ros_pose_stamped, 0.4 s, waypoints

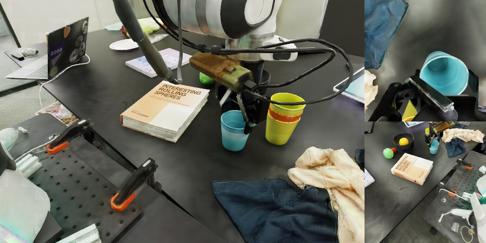R 460 -136 77, 0 -1 -100, 31 95 -1, 78. Camera 53 -320 401, 60 53 -59, 65 -76 -2
pose: {position: {x: 0.4603, y: -0.1361, z: 0.0769}, orientation: {x: 0.157, y: 0.988, z: -0.003, w: 0.001}}
gripper: {position: 0.0779}

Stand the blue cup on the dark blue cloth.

pose: {position: {x: 0.4591, y: -0.1358, z: 0.0704}, orientation: {x: 0.157, y: 0.988, z: -0.003, w: 0.001}}
gripper: {position: 0.0383}
